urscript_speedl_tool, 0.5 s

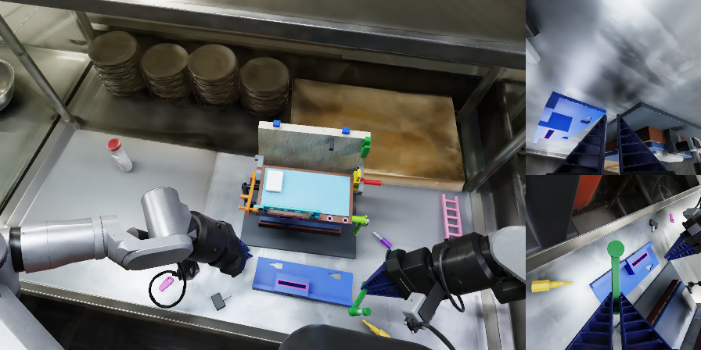R 205 736 173, -67 73 -10, -63 -49 61, 10. L -36 825 276, 41 90 11, -41 7 91, 15. Camera 851, 0 86 51, 100 0 0

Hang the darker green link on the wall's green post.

speedl(in_tool([0.000, 0.000, 0.000, 0.00, 0.00, 0.00]), a=5) # right
rq_move(255) # right
speedl(in_tool([-0.150, -0.219, 0.004, 0.81, 0.03, -0.95]), a=5) # left
rq_move(219) # left
